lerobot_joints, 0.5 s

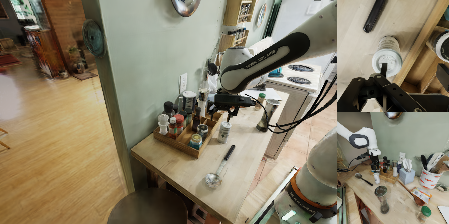R joints -2 -17 -1 -152 1 136 40, 407 -21 134, -1 1 -100, 70 71 0, 74. Camera 37 566 629, 66 -49 -57, -59 -81 0
{"j1.pos": -2.2, "j2.pos": -17.1, "j3.pos": -1.0, "j4.pos": -151.5, "j5.pos": 1.0, "j6.pos": 135.6, "j7.pos": 39.6, "grip.pos": 84}

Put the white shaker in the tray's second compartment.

{"j1.pos": -5.1, "j2.pos": -22.1, "j3.pos": -2.3, "j4.pos": -155.8, "j5.pos": -0.4, "j6.pos": 135.5, "j7.pos": 22.0, "grip.pos": 84}
